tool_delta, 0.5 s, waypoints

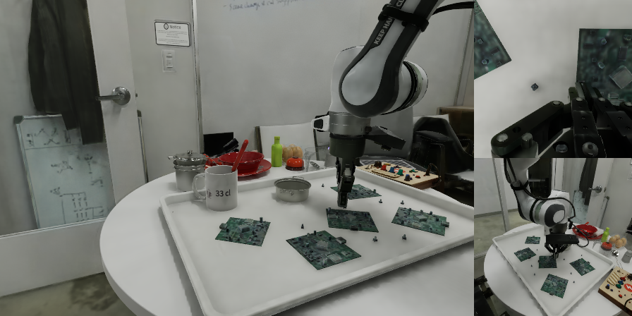R 249 273 622, 1 100 0, -24 0 -97, 2. Camera 305, 0 25 97, 100 2 0

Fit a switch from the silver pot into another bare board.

R498500505500500500498
